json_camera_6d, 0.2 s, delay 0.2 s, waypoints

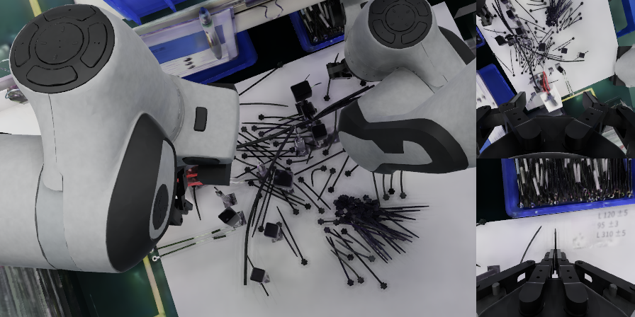R 205 -148 975, 8 2 100, 97 -24 -7, 3. L -59 11 683, 16 25 96, -9 97 -24, 85. Camera 955, -17 -25 -95
{"right": {"position": [0.205, -0.148, 0.975], "rotation": [-0.238, -0.970, 0.041, 0.968, -0.240, -0.072], "gripper": 0.003}, "left": {"position": [-0.059, 0.011, 0.683], "rotation": [0.983, 0.047, -0.176, -0.089, 0.967, -0.238], "gripper": 0.085}}

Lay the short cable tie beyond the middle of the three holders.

{"right": {"position": [0.205, -0.148, 0.975], "rotation": [-0.238, -0.970, 0.041, 0.968, -0.240, -0.069], "gripper": 0.018}, "left": {"position": [-0.059, 0.011, 0.683], "rotation": [0.983, 0.047, -0.176, -0.089, 0.967, -0.239], "gripper": 0.085}}
